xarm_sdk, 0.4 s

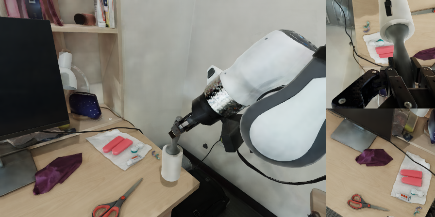R 530 -58 244, 60 -6 -80, 10 99 0, 29. Camera 326 320 527, 51 -74 -44, -80 -59 7
arm.set_servo_cartesian([530.0, -58.2, 244.1, -180.0, 37.0, 174.1])
arm.set_gripper_position(278)

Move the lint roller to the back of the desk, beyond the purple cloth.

arm.set_servo_cartesian([568.4, -75.8, 254.8, -180.3, 37.3, 173.5])
arm.set_gripper_position(0)
